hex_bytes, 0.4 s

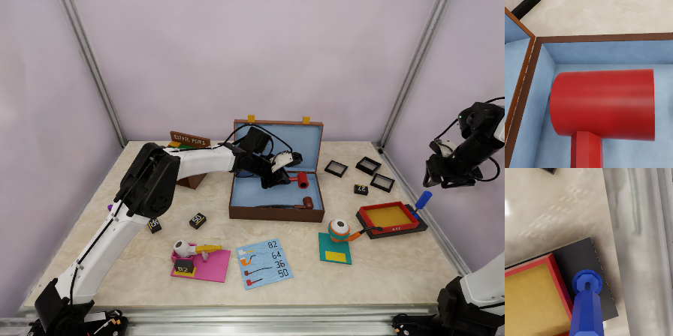R 513 473 494, 4 96 27, 99 0 -13, 43. L 119 565 606, 77 61 19, 9 20 -98, 14. Camera 638, 1 65 76, 100 -1 0

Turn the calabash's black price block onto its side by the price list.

8D57C78438628036527B078B76C5B585185F657FFF
